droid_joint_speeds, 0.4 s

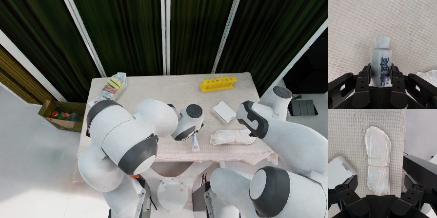R joints -14 -26 -9 -162 -6 135 24, 325 -381 186, 0 0 -100, -100 -6 0, 85. L joints -50 5 4 -150 5 164 -122, 325 -88 89, 12 -8 -99, 43 -89 13, 31. Camera -98 43 1098, 49 3 -87, 5 -100 -1

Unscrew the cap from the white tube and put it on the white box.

[0.09, 0.26, 0.08, 0.35, 0.27, -0.38, 0.37, 0.35, 0.11, -0.04, -0.02, -0.02, -0.21, 0.22, 0.96, 1.00]
